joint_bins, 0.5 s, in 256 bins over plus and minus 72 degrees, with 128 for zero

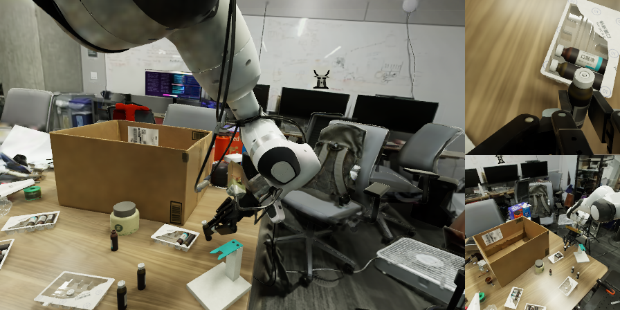R joints -20 56 -12 -82 45 101 19, 576 -157 72, -10 71 -70, 96 25 12, 17. Camera 27 -302 449, 95 17 -27, 20 -97 9

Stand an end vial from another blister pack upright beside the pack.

116 144 133 144 139 115 145 0
